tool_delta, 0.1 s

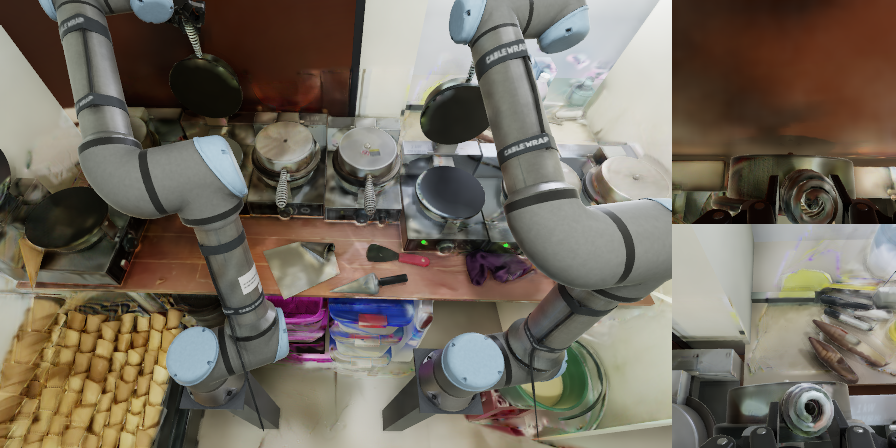R 367 475 846, 1 88 48, 100 0 -2, 36. L -384 501 980, 0 87 49, 100 0 -2, 37. Camera 1018, 1 82 57, 100 -2 0

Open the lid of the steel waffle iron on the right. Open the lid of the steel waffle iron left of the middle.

R506500500500501500525 L503502505499499499525
